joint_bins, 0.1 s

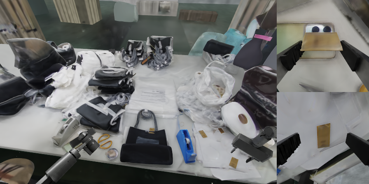R joints 87 -47 -68 -84 34 97 38, 410 -669 71, 0 0 -100, -67 -74 0, 83. L joints 73 95 -78 -63 38 77 -79, 555 416 20, 38 35 -86, 67 -74 0, 65. Torso joints 170. Base. Camera 60 -2 966, 73 0 -68, 0 -100 0

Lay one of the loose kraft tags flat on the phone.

128 128 128 128 128 128 128 222 128 128 128 128 128 128 128 144 128 128 128 128
